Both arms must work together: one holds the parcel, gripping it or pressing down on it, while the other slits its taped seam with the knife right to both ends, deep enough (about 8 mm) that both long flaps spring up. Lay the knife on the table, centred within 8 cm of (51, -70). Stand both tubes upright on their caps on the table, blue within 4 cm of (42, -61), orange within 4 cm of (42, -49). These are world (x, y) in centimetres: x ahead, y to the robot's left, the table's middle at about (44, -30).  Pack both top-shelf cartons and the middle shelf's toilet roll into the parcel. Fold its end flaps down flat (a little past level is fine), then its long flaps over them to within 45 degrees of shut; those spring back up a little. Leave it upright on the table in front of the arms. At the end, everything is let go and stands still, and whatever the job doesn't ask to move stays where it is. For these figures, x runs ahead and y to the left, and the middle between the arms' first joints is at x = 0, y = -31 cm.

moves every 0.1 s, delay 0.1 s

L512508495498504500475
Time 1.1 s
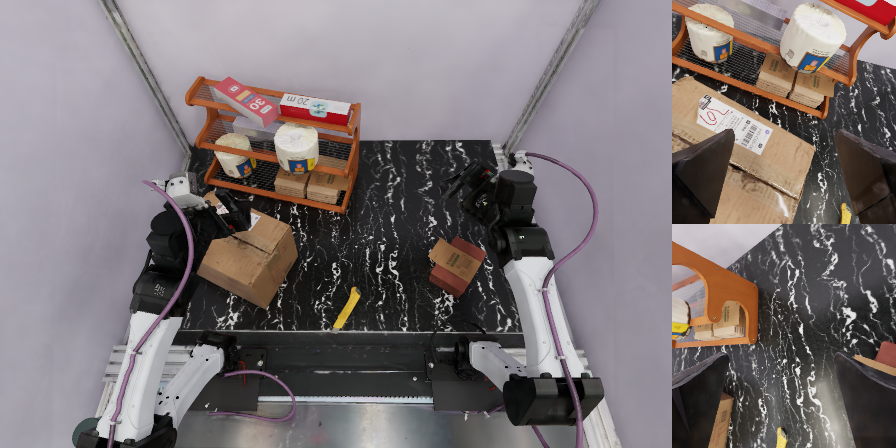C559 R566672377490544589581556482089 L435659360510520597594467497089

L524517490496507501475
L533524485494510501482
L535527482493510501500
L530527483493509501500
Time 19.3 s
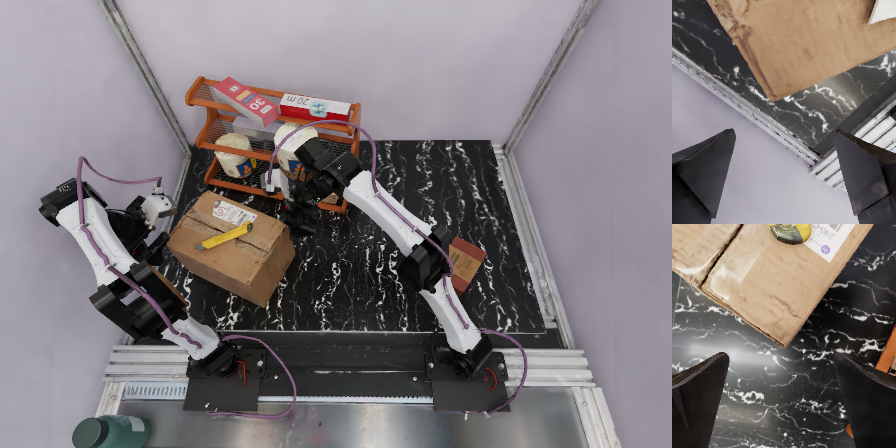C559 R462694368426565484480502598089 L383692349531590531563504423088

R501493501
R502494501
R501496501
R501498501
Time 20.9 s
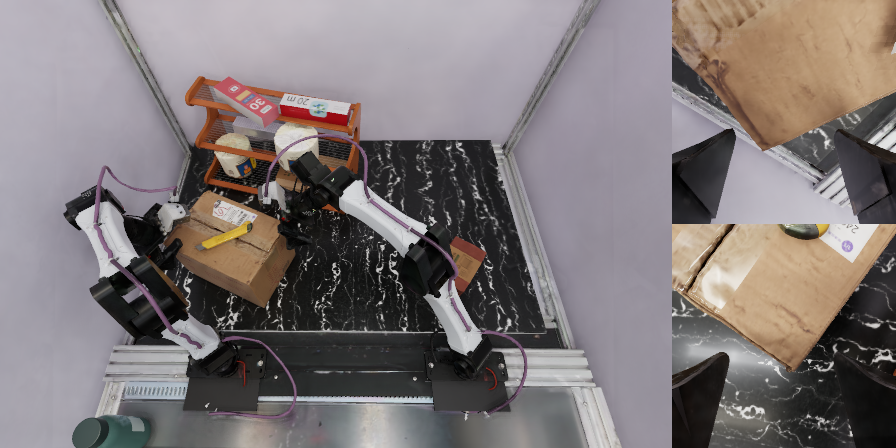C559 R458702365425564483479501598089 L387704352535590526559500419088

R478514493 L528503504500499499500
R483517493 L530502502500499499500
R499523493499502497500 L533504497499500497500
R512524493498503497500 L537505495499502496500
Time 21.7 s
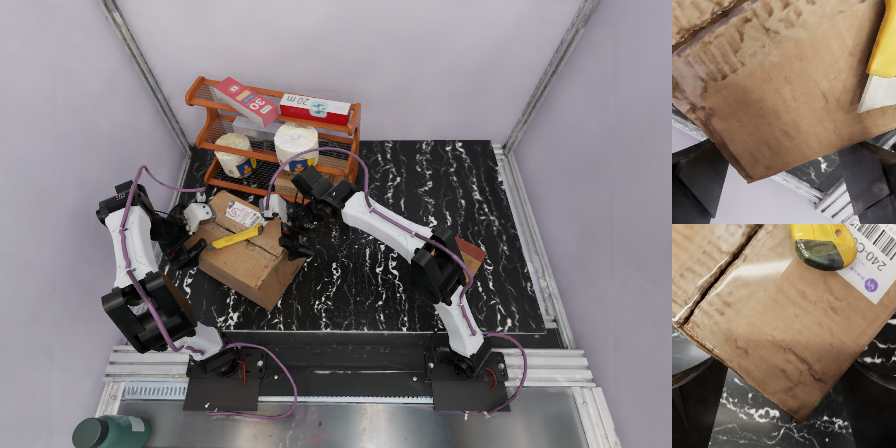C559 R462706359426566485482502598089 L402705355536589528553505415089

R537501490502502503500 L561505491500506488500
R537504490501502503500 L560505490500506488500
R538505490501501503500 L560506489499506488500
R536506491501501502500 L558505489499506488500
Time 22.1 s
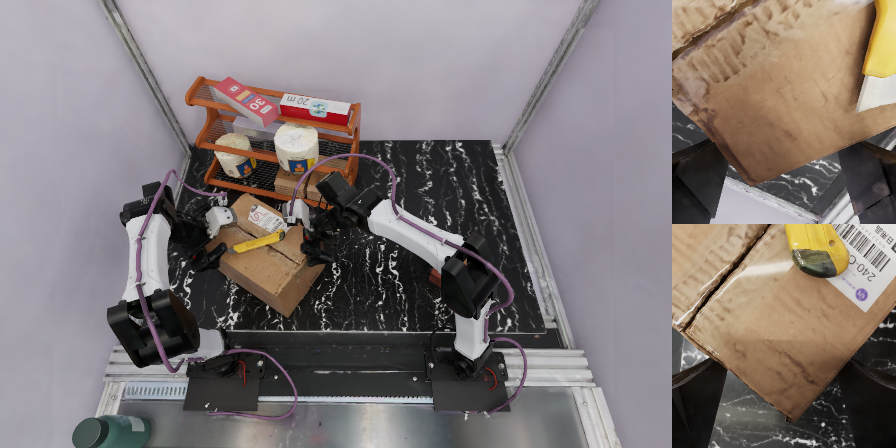C559 R475704355425566489487501599089 L417705354543586527546505411089

R524506494 L546505490498504489500
R519506495 L539506489497503490500
R516508496501498502500 L534506489497502491500
R518510495 L534507489497503491500
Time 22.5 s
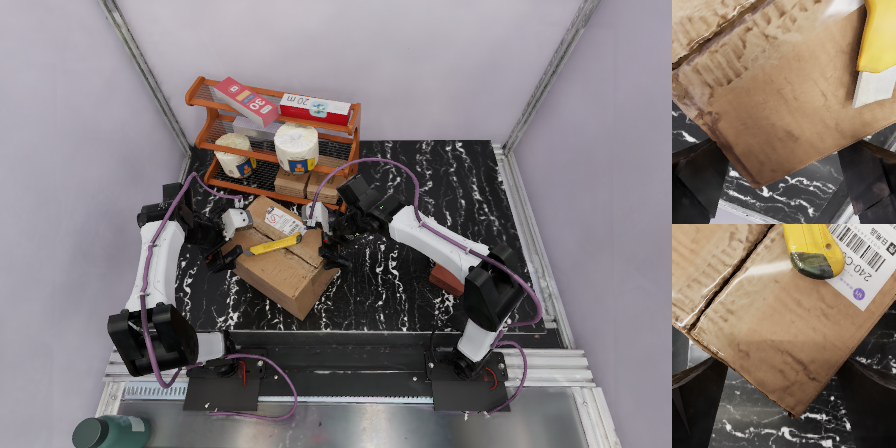C559 R485703353425565492490500599089 L427704353548584527542505409089

R514509495 L531506488497503491500
R511508496500498502500 L526506488496502492500
R509509496 L523507488496502493500
R510510496 L522507488496502493500
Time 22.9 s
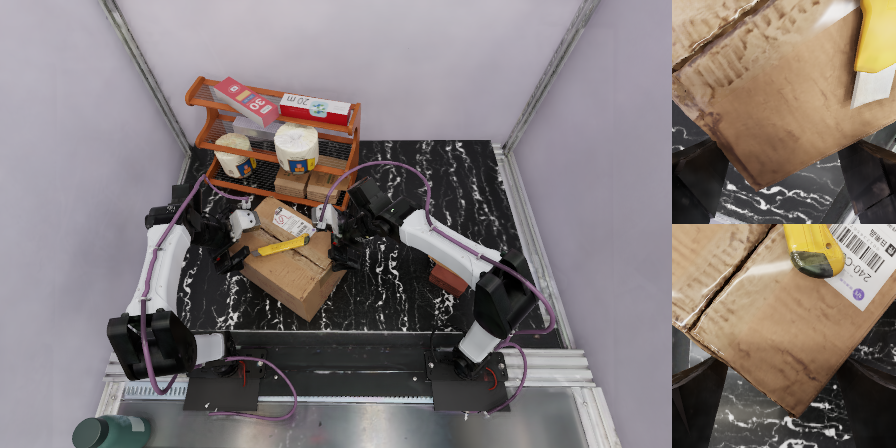C559 R490703352424565493491499600089 L432704353551582526540505408089

R510510496 L521507488496502494500
R509510497 L519507488496502494500
R509511496 L519507488496503494500
R509512496498498499500 L517507489496502494500
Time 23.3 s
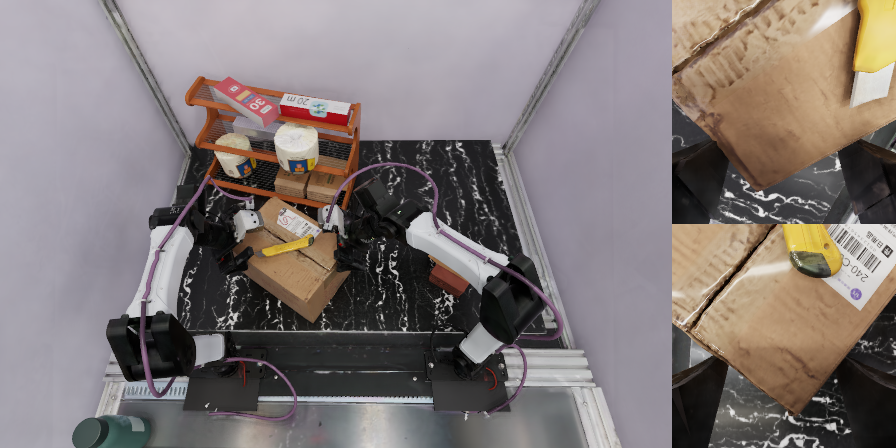C559 R493703351423564494491498600089 L435704353553581526539504408089

R507512496498498499500 L516507489496502495500
R505512496498498499500 L514507489496502495500
R503513496497498499500 L513507489496502496500
R503514496497498499500 L512507489496501496500
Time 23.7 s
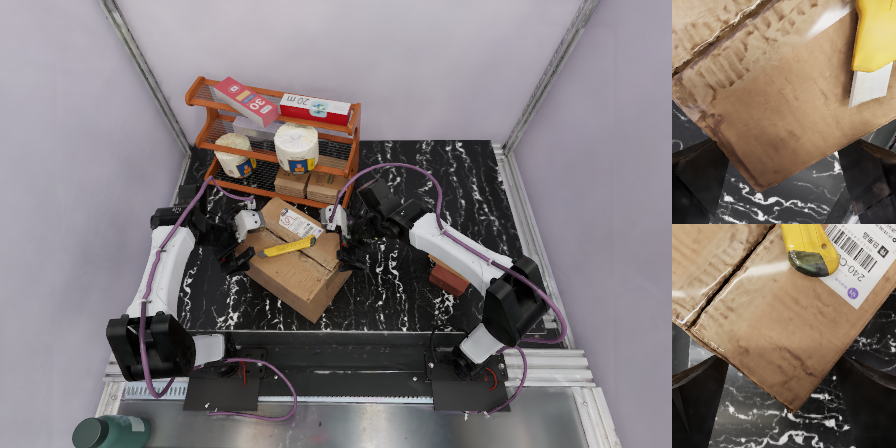C559 R494702351423564495491497600089 L436704353554580525538504408089

R503514496497498499500 L512507489496501496500
R502513496497498499500 L511507489496501496500
R501511498498498499500 L509506491496501496500
R499507499 L506504493496501497500
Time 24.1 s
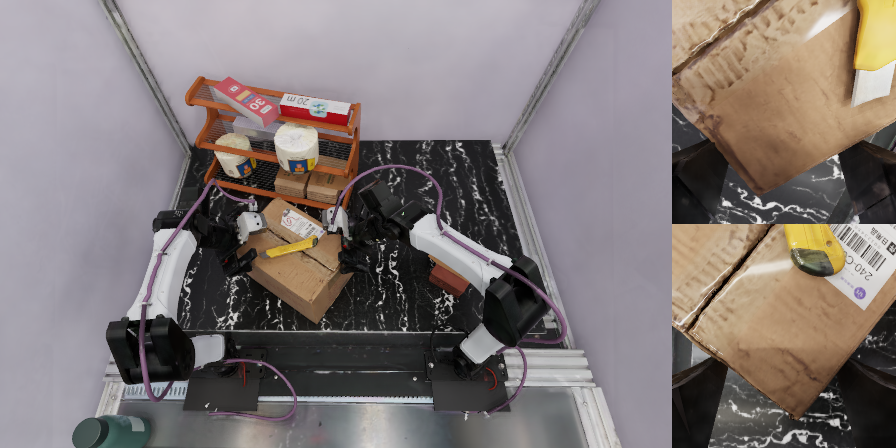C559 R495704351423564494491499600089 L437705352555579526538504407089

R498506499 L505503493496501498500
R498506500 L505503493496501498500
R499505500 L504503493496501498500
R499505501 L504503494496501498500
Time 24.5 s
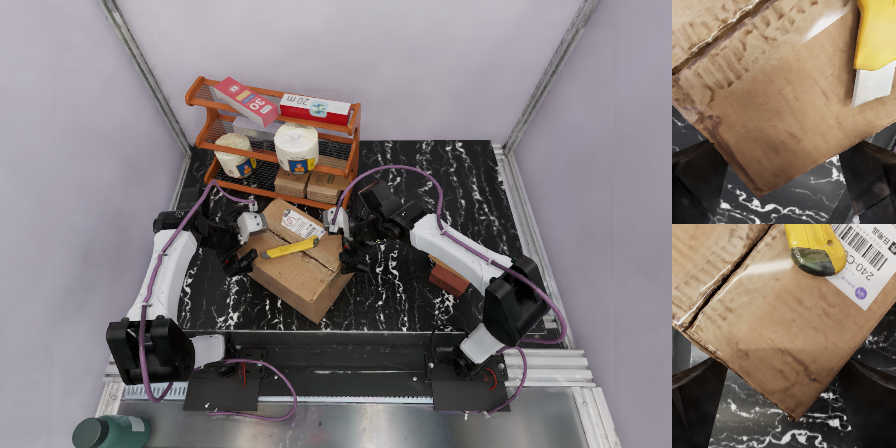C559 R495704351423564493490499599089 L438705352555579526538504408089

R499505501 L504503494496501498500
R499504501 L504503494496501498500
R499502501 L503503494497501499500
L503503494497501499500
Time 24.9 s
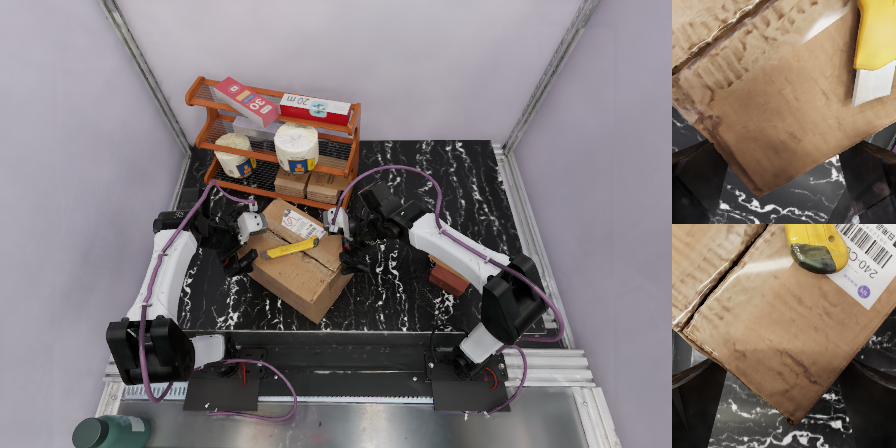C559 R495705351424564492490501599089 L438705352556579526538504408089

L503503494497501499500
L503503494497501499500
L503503494497501499500
L503503494497501499500
L503503494497501499500
R510499502501503500500 L493502496497503499500
R520497503501506500500 L483502499497506499500
R525473504501507500500 L477482498497504499500
R526444505501508501500 L472459501499500501500
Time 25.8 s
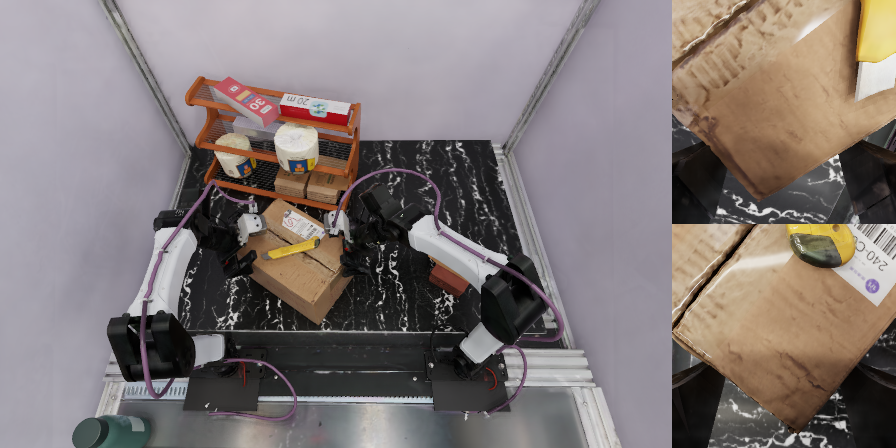C559 R497708350424565492491502600089 L438707350559578520535497406089

R505427504503502504475 L477443506506494504460
R484425500503496507475 L483444505508489505460
R471446492500491507482 L490465500505485504460
R463467487496487505500 L493477499504481504460
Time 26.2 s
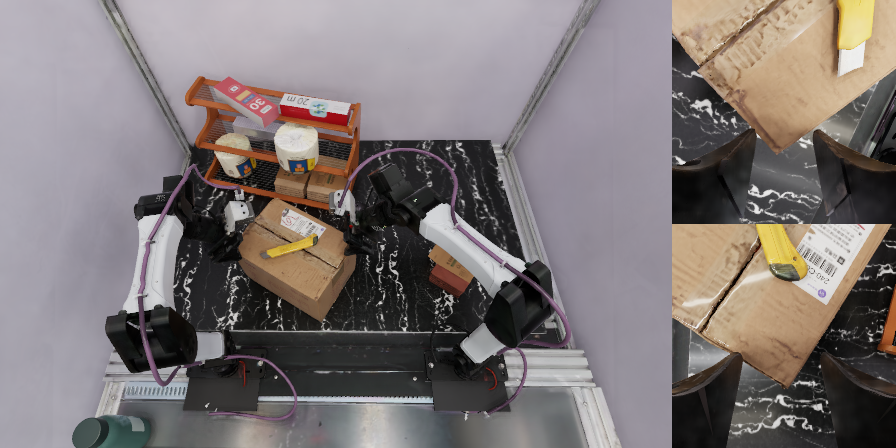C559 R496690356420561499494494600065 L434694351559577522539497408049

R461482483493486503500 L494483503506480504460
R472486485493489502500 L493488507506483505468
R475480485494490503500 L490494510506483505489
R477477486495490504500 L487496514506482506500
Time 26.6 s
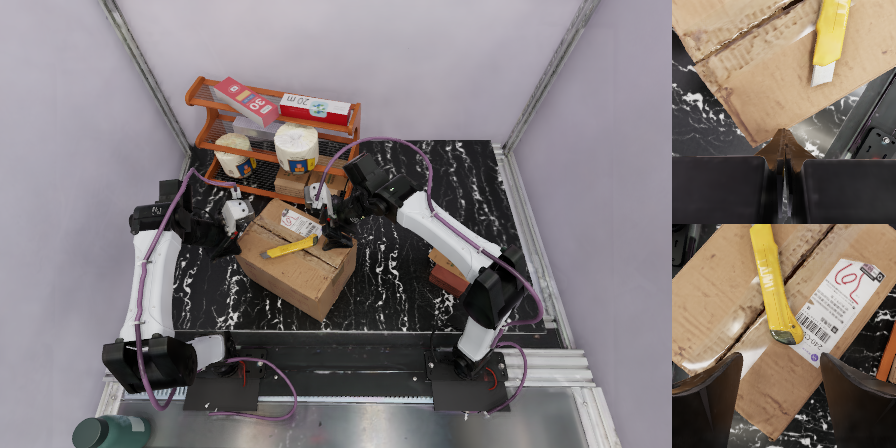C559 R482687355419558487482497598065 L438689347559575531551495414000

R476475486496490504500 L486497515507483506500
R479480485495491503500 L486495516508484507500
R485484485495492502500 L485494517509485507500
R490484486495493501500 L484495517508487507500
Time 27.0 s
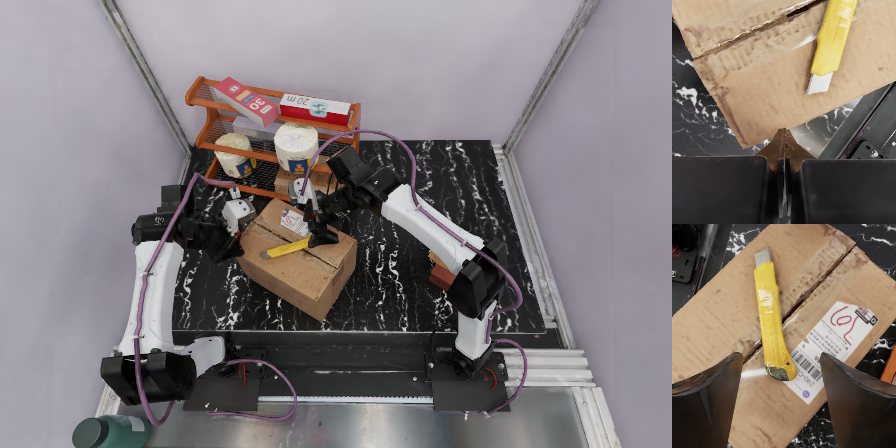C559 R474684355418555481476497597065 L439689346557574536559494419000

R495484487496494501500 L483495517508489508500
R500486487497496501500 L485493517509485506500
R504487486497497500500 L487493516510482504500
R506488487497497500500 L488492516511480502500
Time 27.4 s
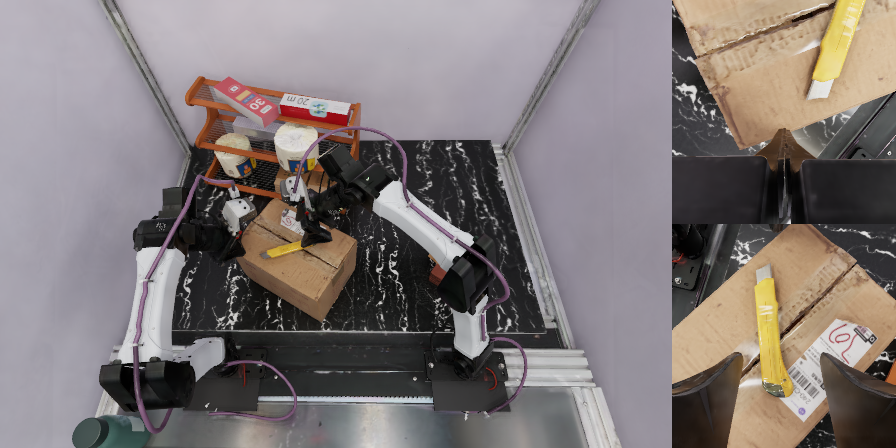C559 R471683355419554478473498596065 L440690346555573540564493423000

R506488487497497500500 L489488518513477500500
R506487488497497501500 L489487520513476499500
R505488490498498501500 L489488521513477499500
R504490492 L486487523512481501500
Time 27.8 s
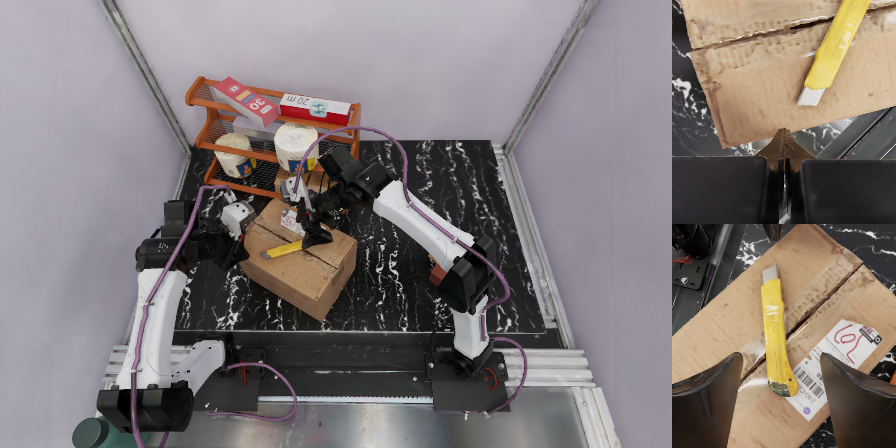C559 R471682353419554476471500596065 L442689345554569549573492432000

R503491495 L484488524510484503500
R502491497 L482488524509488505500
R501491498 L482489522509490506500
R501494499 L482490521509491507500
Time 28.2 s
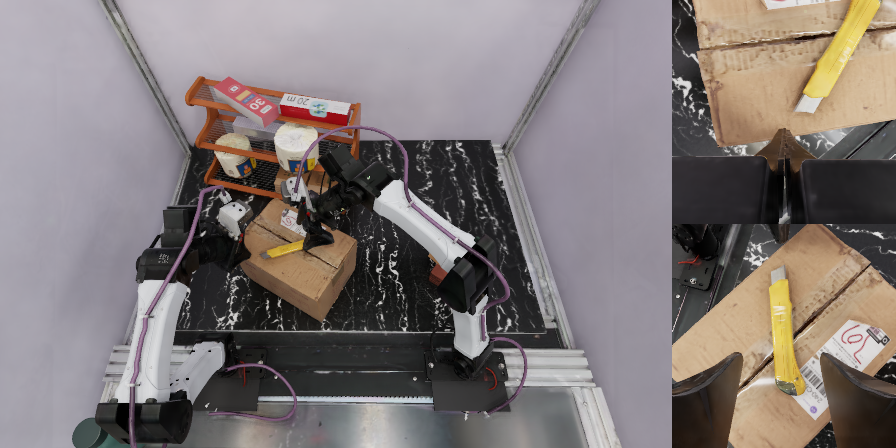C559 R472682352420553474470502596065 L443688345552565555578490438000

R501495499 L482490521509491507500
R500498500 L483491519509492507500
L486492515507494506500
R499503501 L489493511505495505500
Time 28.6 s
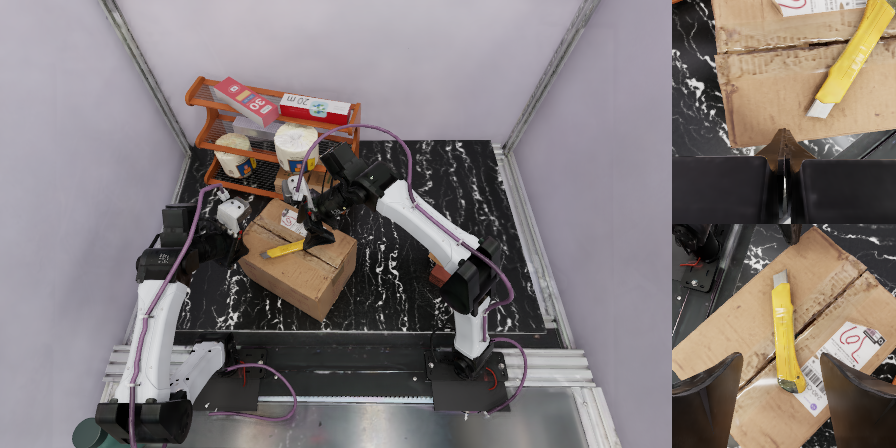C559 R472679351419553475470500596065 L441687348548564560580495441000

R499503501 L493495507503497503500
R499503502 L496495504502498502500
R499503502 L498495502
R499503502 L500495500
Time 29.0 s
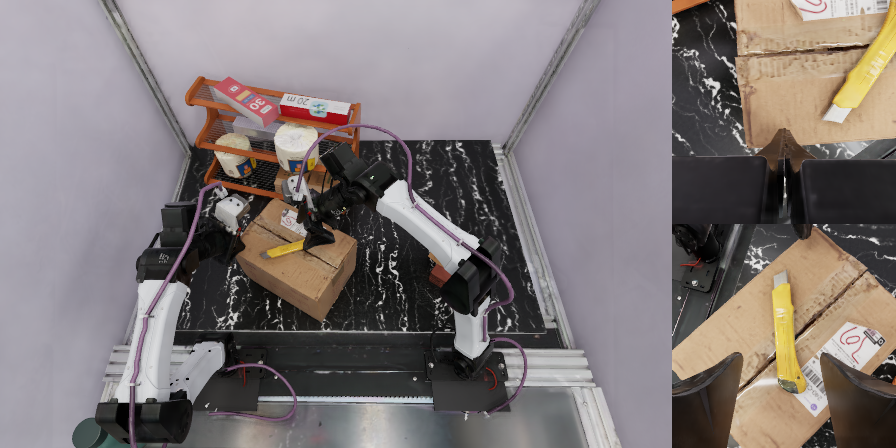C559 R472679351419553475470500595065 L439687350543564563583500444000

R499503502 L501496499
R499503502 L501497499
R499503502 L501499498
R499503501
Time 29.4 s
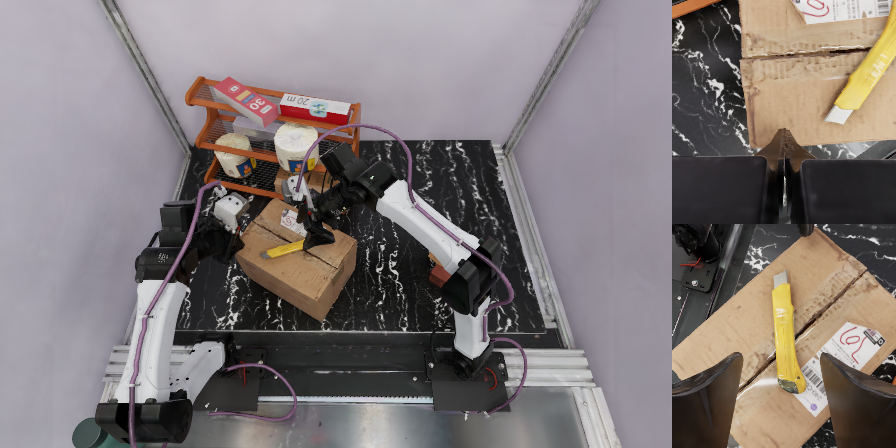C559 R472679351419553475470500595065 L439686351543564564583501444000

R500503501 L501501498
R500503501 L501502498
R500503501 L501502498
R500504501 L501502498
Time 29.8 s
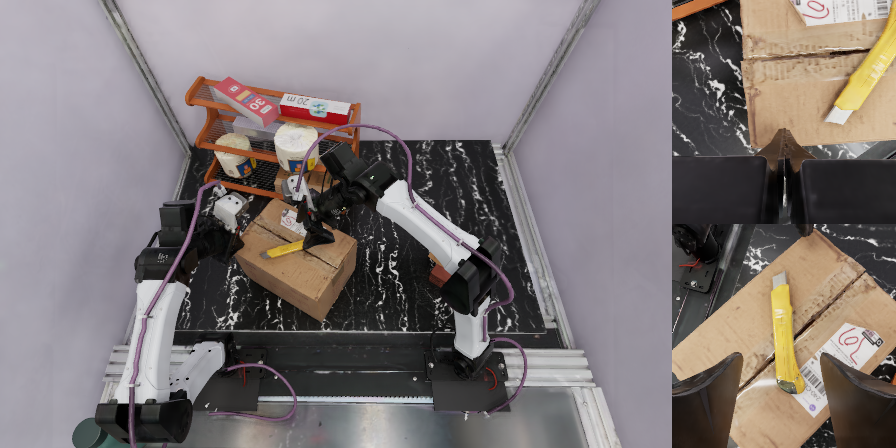C559 R472679351419552475470499595065 L439686351543564564583501444000

R500504501 L501502498
R500504501 L501502498
R500504500 L501502498
R500504500 L501501499
R500503500
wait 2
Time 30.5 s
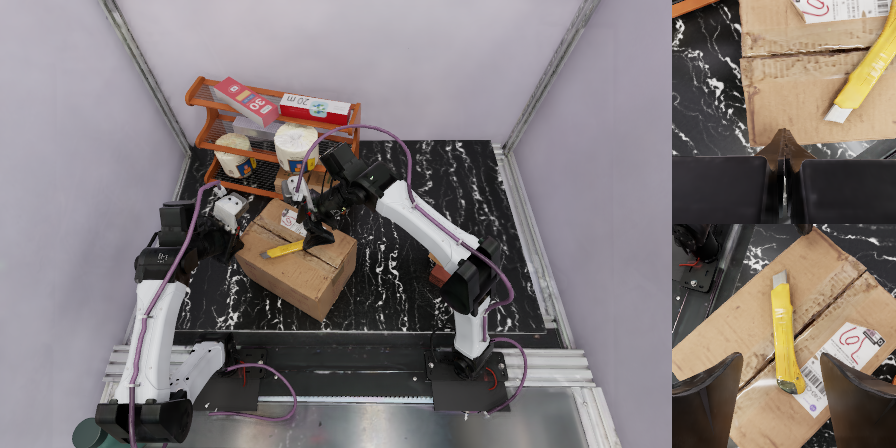C559 R472679351419553475470500595065 L439686350543564564583500444000

hold
R495511499500498499500 L502510497501497499500
R489522498500496499500 L503521494501493499500
R485531497500495499500 L503526495500493499500
R484534497500495500500 L501525497500494500500
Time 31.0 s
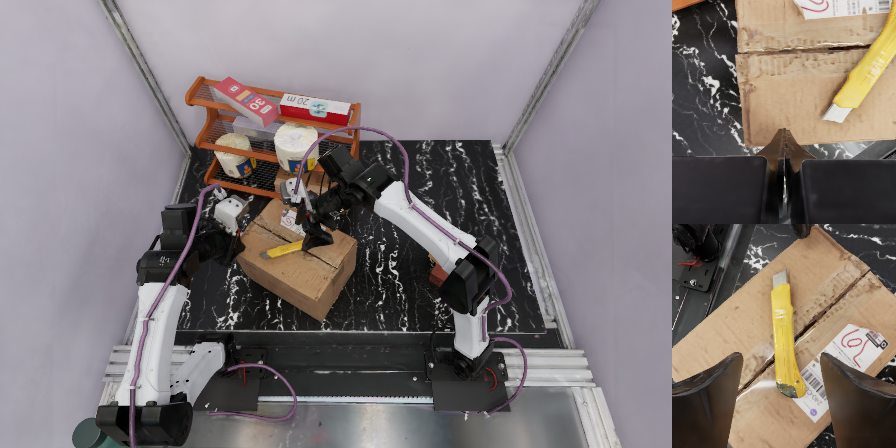C559 R471683351420553473469501595065 L439689349543564564584498445000

R488527499501496501500 L499518504501495501500
R491518501502497503500 L498518507501496502500
R494512502503498504500 L498516506500497502500
R495511501503498504500 L498510505501497502500
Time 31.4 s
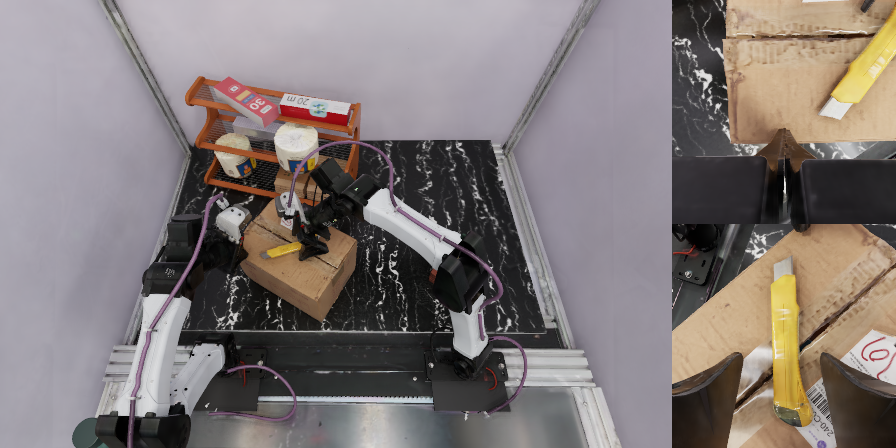C559 R468693350422554470466503594065 L440693348542563566585498448000

R497506500502498503500 L498509504500497502500
R501506499 L498509503
R503506498500500498460 L499509502
R503506498500500498460 L499509502
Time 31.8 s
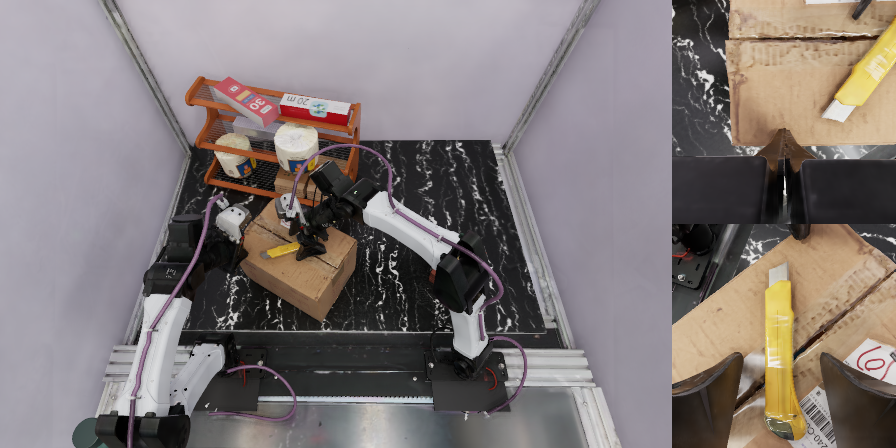C559 R466694351420551470465500594059 L440693348541563566586499449000

R503506499500500498460 L498509501
R504506499500501497473 L498509500
R504506499500501497477 L498509499
R504506499500501497478 L498509497497500501500
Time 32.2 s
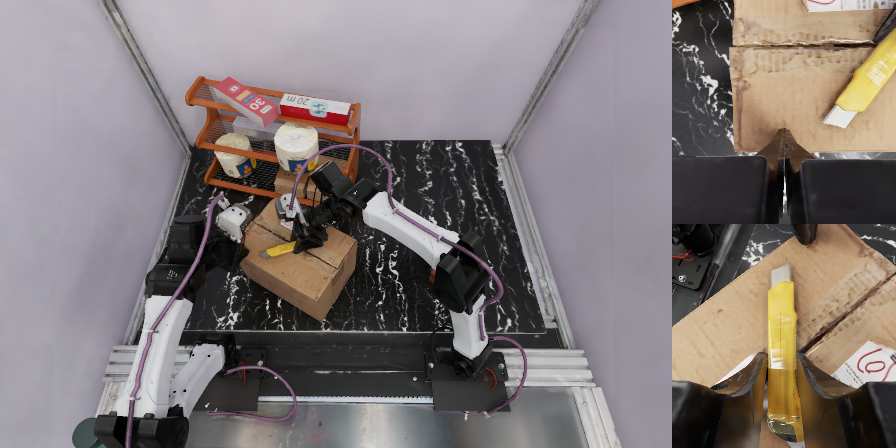C559 R466694350419551470464499593023 L440693350540561569586501449000

R504506499500501497478 L498509496496500501500
R504506499500501497490 L498509495496500501500
R504506499500500497490 L498508495496500501500
R504506499500500497490 L498508495496500501500
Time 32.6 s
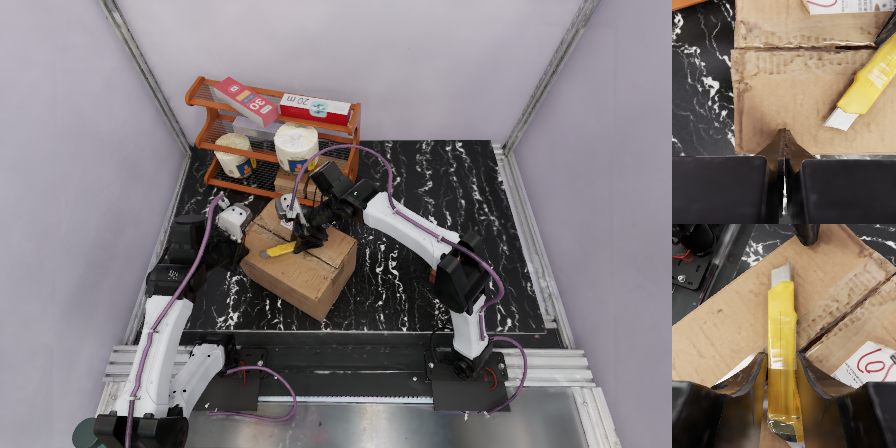C559 R466694350419550470464499593023 L440693350540560569586501449000

R504505499500500497490 L498508495496500501500
R503505499 L498508495496500501500
R503505499 L498508495496500501500
R503490499499501497490 L498508495496500501500
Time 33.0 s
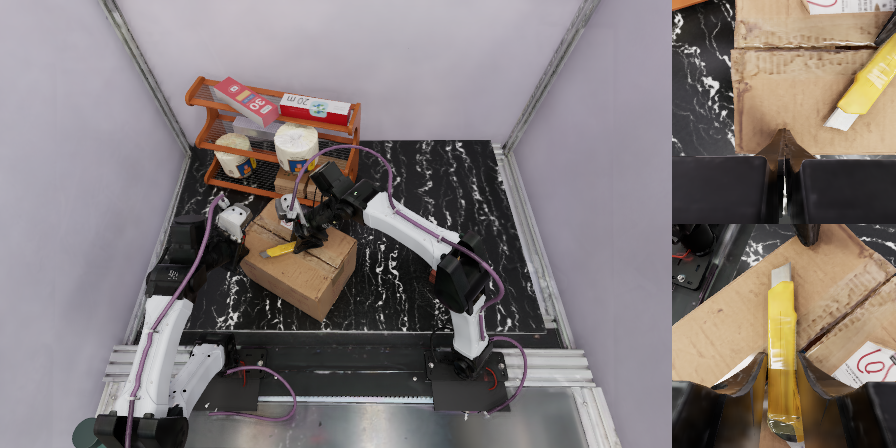C559 R466694350419550470464498593023 L440693350540560569586501449000

R503475500498502497490 L498508495496500501500
R502473501493506495490 L498508495496500501500
R497472504488510496490 L498508495496500501500
R495477504483514496490 L498508495496500501500
R494482504479517495490 L498508495496500501500
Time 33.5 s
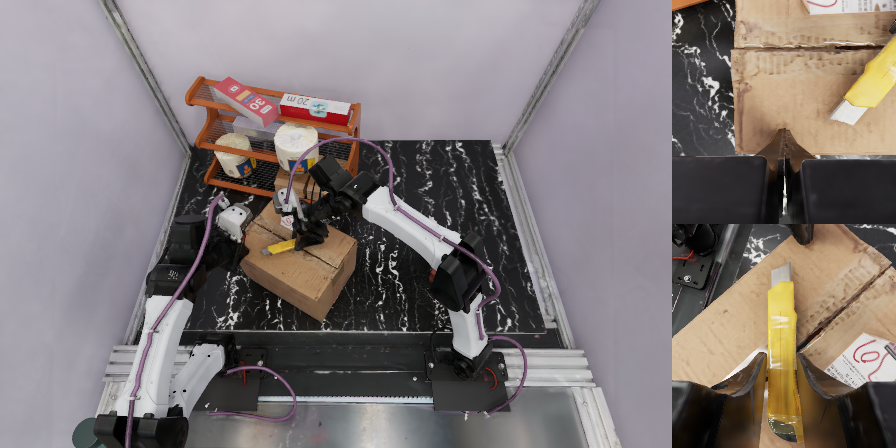C559 R467690351421555472470505595023 L440693350540560569586501449000

R493483505477518495490 L498508495496500501500
R492481506477519496490 L498508495496500501500
R491479507477520497490 L499508495496500501500
R492478508477520497490 L498508495496500501500
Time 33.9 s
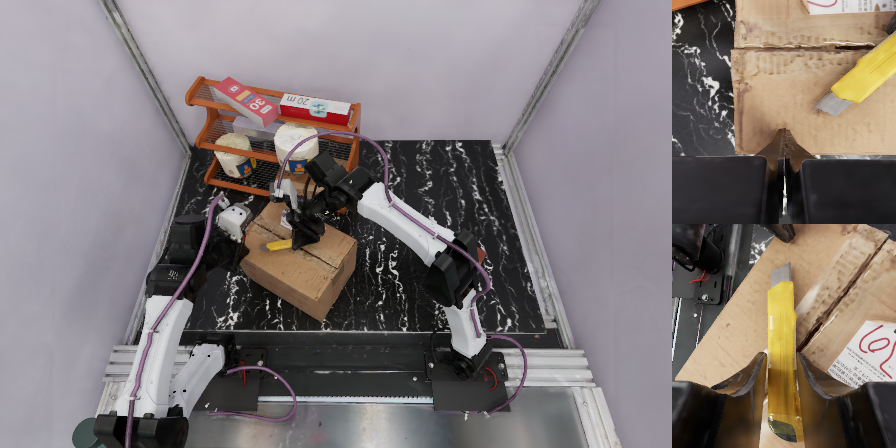C559 R466690351422557473487527595023 L440693350540560569586501449000

R492477509478521498490 L498508495496500501500
R492477510478521498490 L498508495496500501500
R493478510478521498490 L499508495496500501500
R492477511478521499490 L498508495496500501500
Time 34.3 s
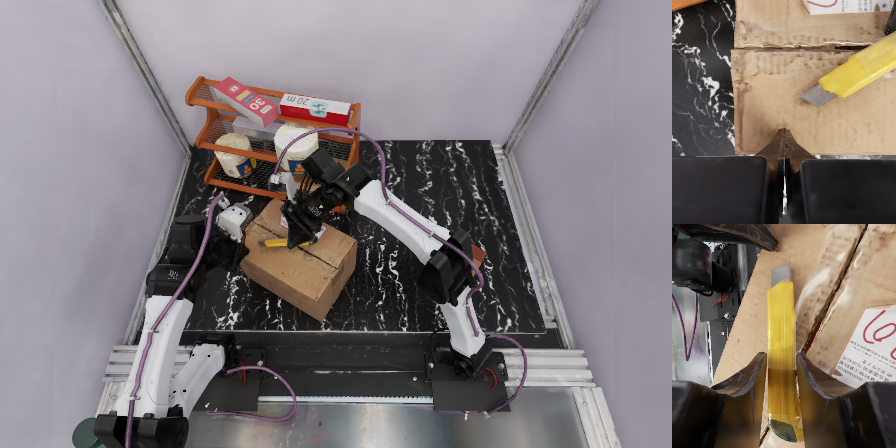C559 R464689351422558476507546589023 L440693350540560569586501449000

R492478512478522500490 L498508495496500501500
R493478512478522500490 L498508495496500501500
R492477514478522500490 L498508495496500501500
R491477516479522501490 L498508495496500501500
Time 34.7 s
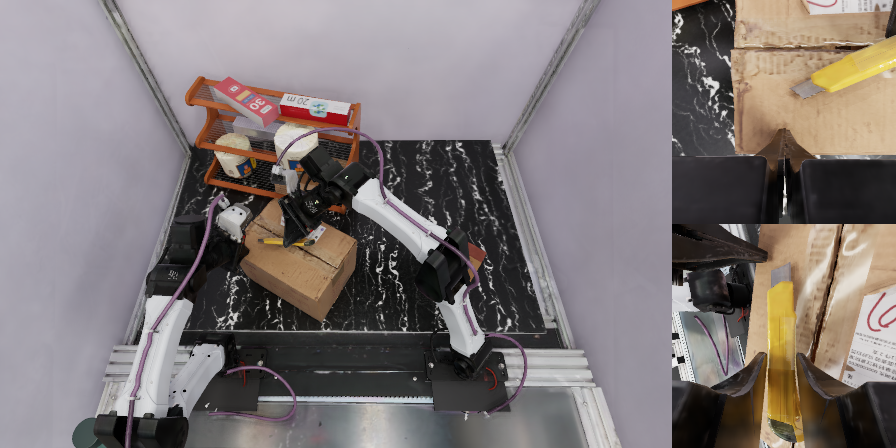C559 R463688351422559478526562574023 L440693350540560569586501449000

R491476517479522501490 L499508495496500501500
R492477516479522501490 L498508495496500501500
R492475516479523502490 L498508495496500501500
R492475516479523502490 L498508495496500501500
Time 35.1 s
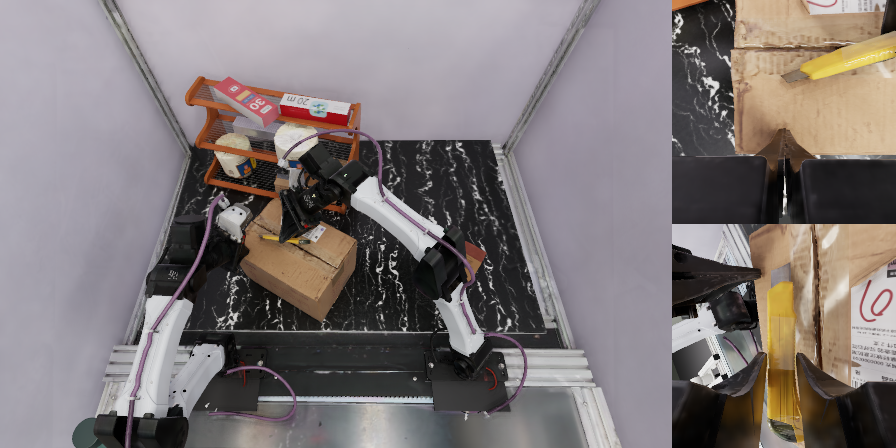C559 R461687353422559482545574550023 L440693350540560569586501449000

R491475517480523503490 L499508495496500501500
R491475517480522504490 L498508495496500501500
R491475518480522504490 L498508495496500501500
R491476518480522504490 L498508495496500501500
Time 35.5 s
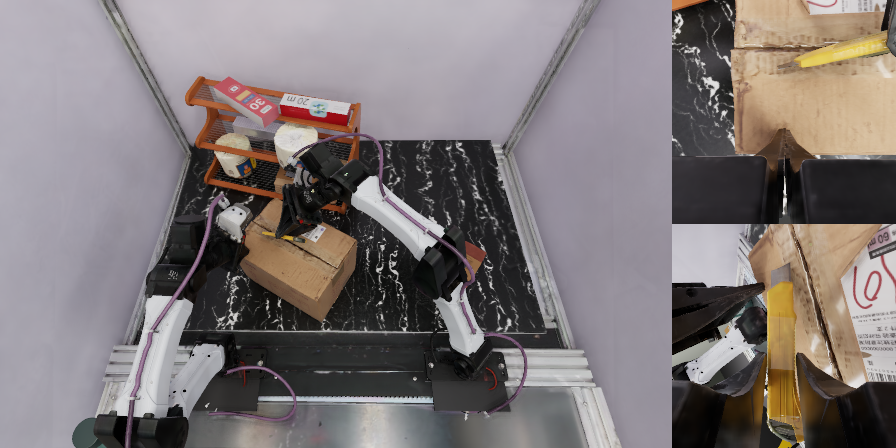C559 R460685354421560485555579527023 L440693350540560569586501449000

R492478518480523504490 L499508495496500501500
R492478518480523504490 L498508495496500501500
R493478517479523504490 L498508495496500501500
R495476517479523503490 L498508495496500501500
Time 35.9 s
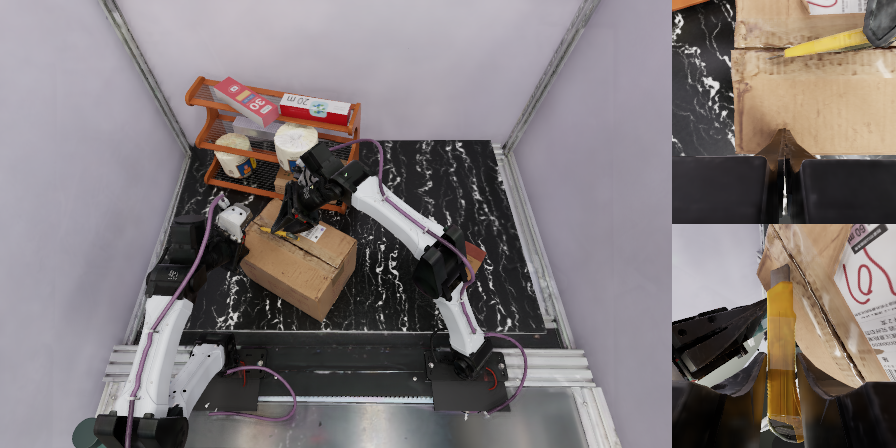C559 R458684356420559488559581500023 L440693350540560569586501449000

R498478515485518503490 L499508495496500501500
R500480514492513503490 L499508495496500501500
R502481513497508504490 L499508495496500501500
R503482512500506504490 L498508495496500501500
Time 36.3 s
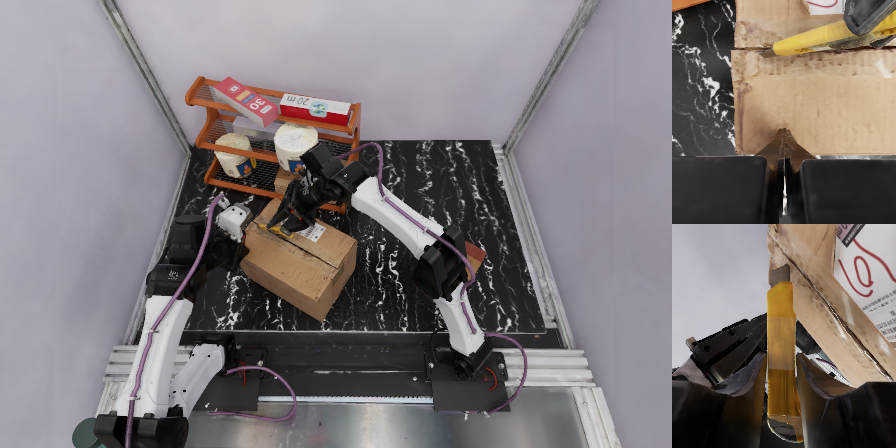C559 R456683357419558489559578480023 L440693350540560569586501449000

R503482511501505504490 L498508495496500501500
R503483511502505504490 L499508495496500501500
R503483510502504504490 L499508495496500501500
R503484507503502504490 L499508495496500501500
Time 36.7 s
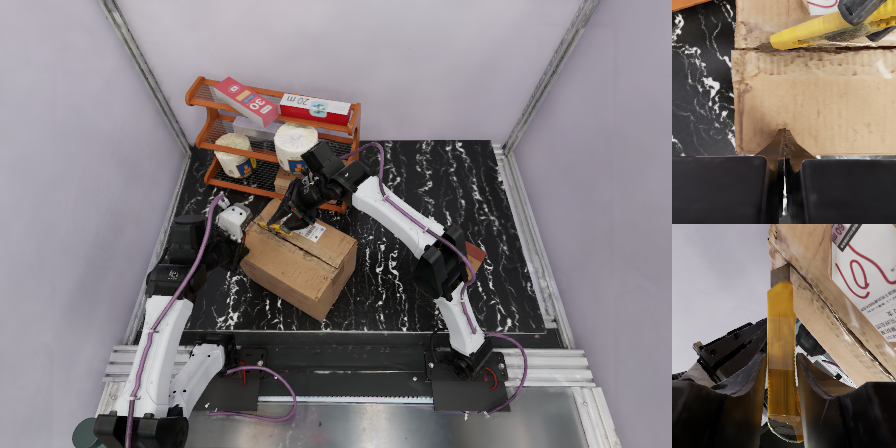C559 R456682358419558491558578476023 L440693350540560569586501449000

R501484504503501504490 L498508495496500501500
R502484504504500504490 L499508495496500501500
R501486504504500504490 L499508495496500501500
R498490498502498503490 L499508495496500501500
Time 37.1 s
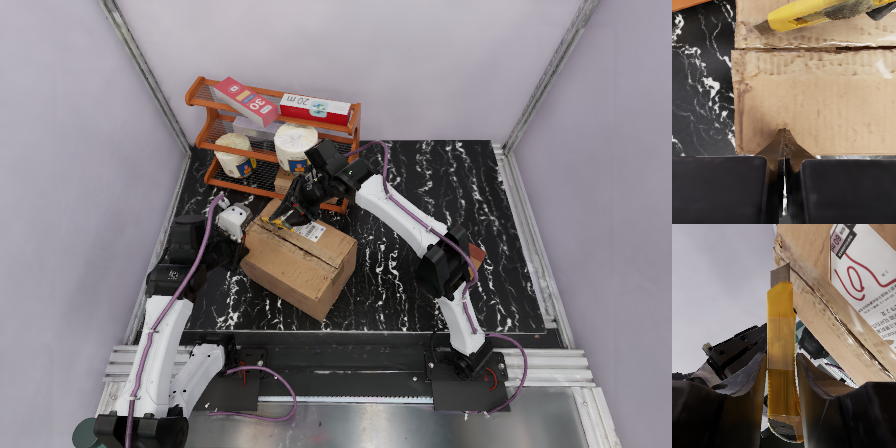C559 R458680361418557495556579475023 L440693350540560569586501449000

R495496493501497502490 L498508495496500501500
R495499494 L499508495496500501500
R496500495 L499508495496500501500
R496500494 L499508495496500501500
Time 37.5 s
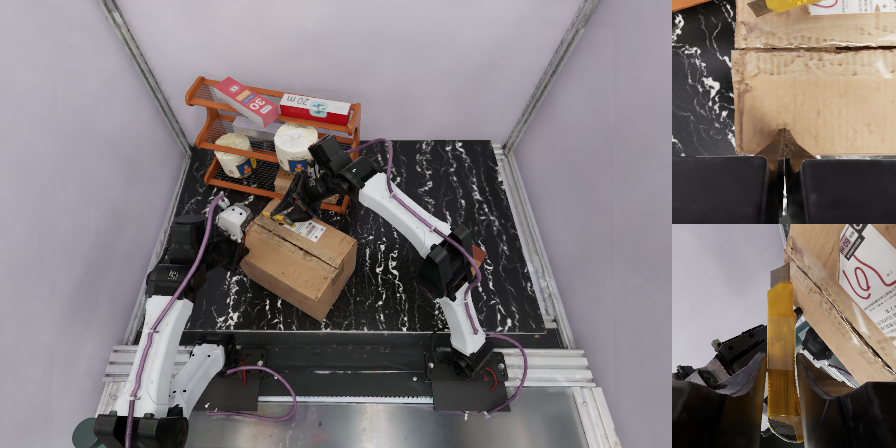C559 R458678362417556496555580476023 L440693350540560569586501449000

R496501494 L498508495496500501500
R497502495 L498508495496500501500
R498503496 L499508495496500501500
R499503498 L499508495496500501500
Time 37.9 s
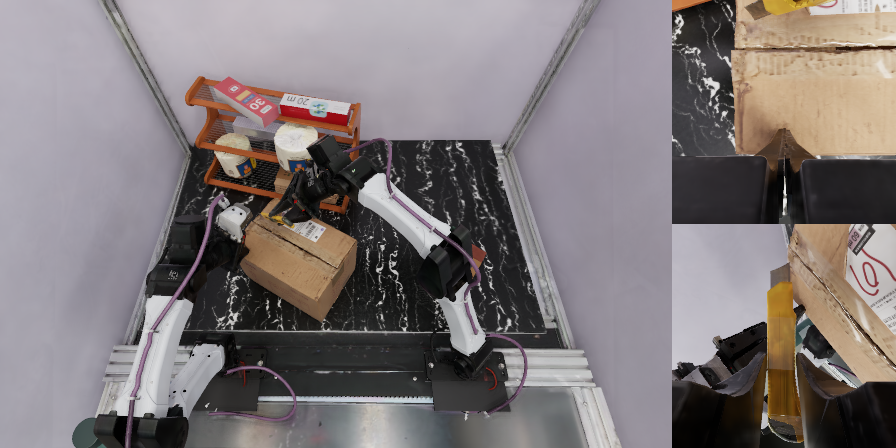C559 R457677361417555495554581477023 L440693350540560569586501449000

R500505500 L499508495496500501500
R500505500 L498508495496500501500
R500505501 L498508495496500501500
R500505501 L499508495496500501500
R500505501 L499508495496500501500
R497509502495499496490 L499508495496500501500
R495513504492497493490 L499508495496500501500
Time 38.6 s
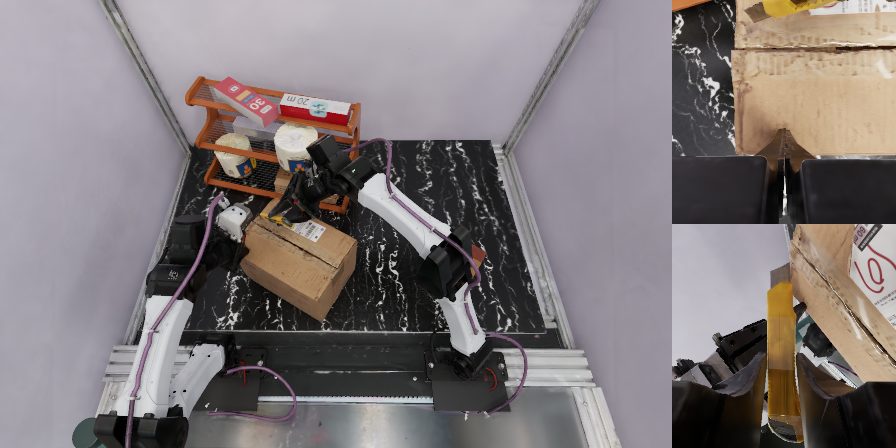C559 R457677361416555495554581477023 L440693350540560569586501449000

R492514508493497494490 L498508495496500501500
R493518508495498495490 L498508495496500501500
R499522503496499496490 L499508495496500501500
R501517501498500498490 L499508495496500501500
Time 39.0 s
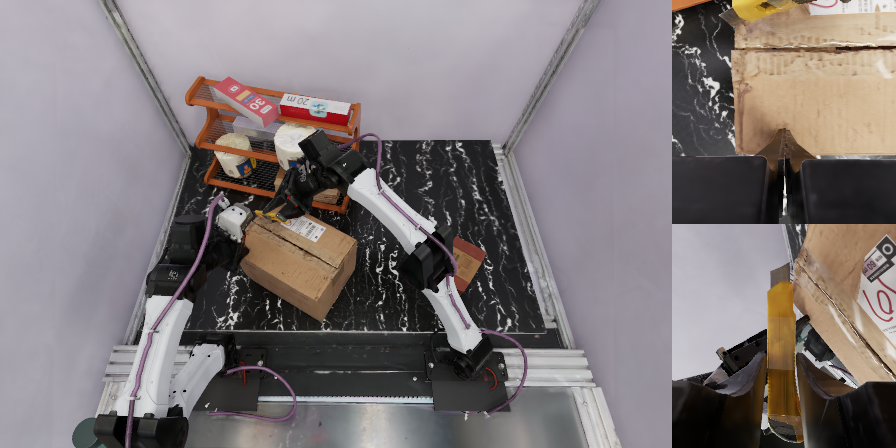C559 R453680364418556491556579477023 L440693350540560569586501449000

R503511497 L499508495496500501500
R504507495499501499490 L499508495496500501500
R506504492499502498490 L498508495496500501500
R507504490498502497490 L498508495496500501500
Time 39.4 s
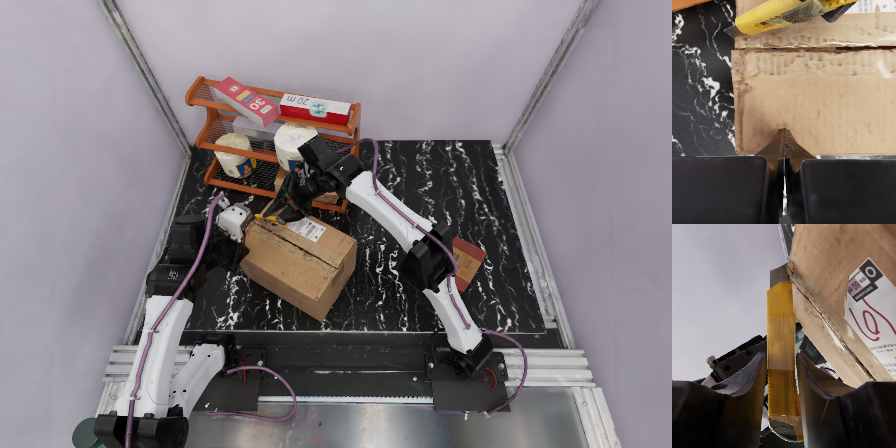C559 R452683364417555490556580477023 L440693350540560569586501449000

R508504488498502496490 L499508495496500501500
R508505486497502495490 L499508495496500501500
R508505485496502495490 L499508495496500501500
R508506485496502495490 L498508495496500501500
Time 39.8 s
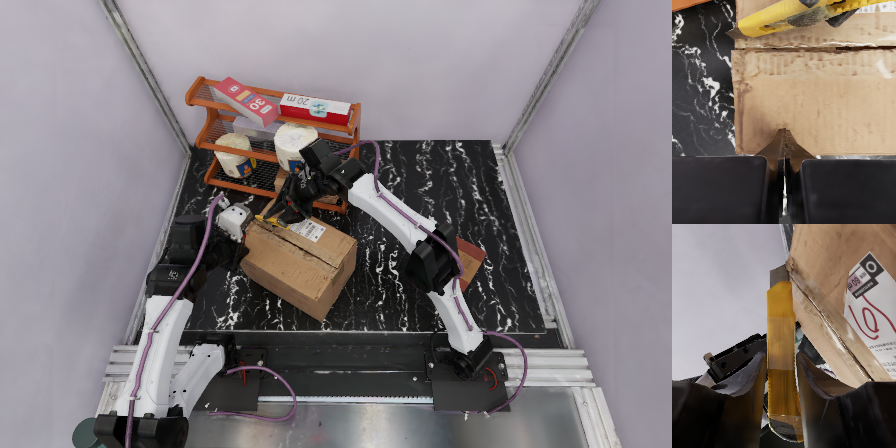C559 R453683363416554491555581479023 L440693350540560569586501449000

R508509487496502495490 L499508495496500501500
R507512489496503495490 L499508495496500501500
R508515491496503495490 L499508495496500501500
R509518491496503494490 L498508495496500501500
